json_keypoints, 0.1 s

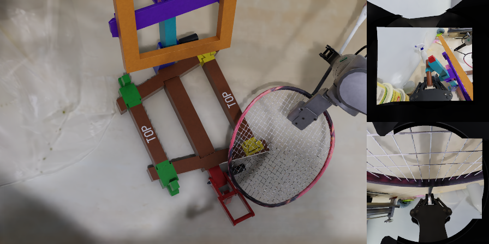R 522 -267 85, 52 -35 -78, 56 83 0, 9. L 602 176 278, 46 -80 -38, -88 -44 -15, 17. Camera 178 198 848, 24 -18 -96, 1 -98 18
{"right": {"points": [459.7, -225.4, 178.4, 513.9, -279.4, 84.8, 530.2, -255.4, 84.9]}, "left": {"points": [546.4, 271.5, 324.0, 585.8, 167.5, 275.4, 618.5, 183.8, 280.9]}}

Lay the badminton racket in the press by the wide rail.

{"right": {"points": [459.6, -183.9, 173.0, 506.8, -241.1, 78.2, 520.5, -226.5, 78.3]}, "left": {"points": [546.6, 271.6, 324.1, 592.7, 170.8, 276.8, 612.1, 180.6, 280.1]}}
